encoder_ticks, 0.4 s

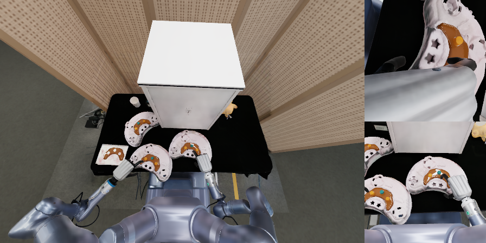R joints 16 -113 -13 -79 -84 93 -36, 271 -126 89, 27 48 -83, 89 21 41, 74, tips 3 89 127, -6 149 141, -14 88 86, -30 82 72, -47 87 66. L joints -13 -85 27 -68 106 98 -3, 206 249 115, 1 -54 -84, 86 -42 29, 75, tips -14 93 131, -8 153 141, 8 84 88, 24 83 75, 41 91 65. Camera 222 -24 901, 37 -1 -93, 0 -100 2
2230,764,1896,1150,1092,3105,1642,74,3,89,127,-6,149,141,-14,88,86,-30,82,72,-47,87,66,1903,1080,2359,1280,3257,3166,2009,75,-14,93,131,-8,153,141,8,84,88,24,83,75,41,91,65

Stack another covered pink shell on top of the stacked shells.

2230,732,1936,1158,1107,3078,1641,80,3,90,126,-6,149,141,-14,88,86,-30,82,72,-47,87,67,1903,1080,2359,1280,3257,3166,2009,80,-14,93,131,-8,152,141,8,84,88,24,83,75,41,91,65
